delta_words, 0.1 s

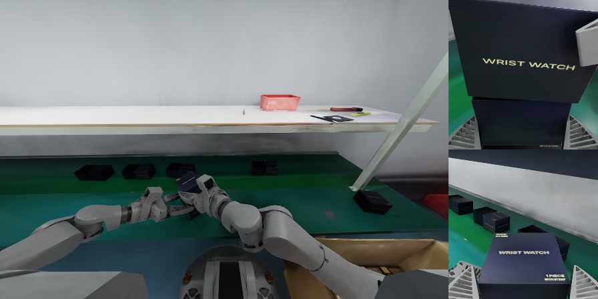R -144 427 409, -61 34 71, 73 -9 67, 108. L -191 543 419, 65 48 59, 67 0 -74, 97. Base. Camera 636, 0 50 87, 100 0 0

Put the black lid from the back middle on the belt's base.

R down 5 away 1 tipaway 0 close 7 L right 0 close 7 B500500500
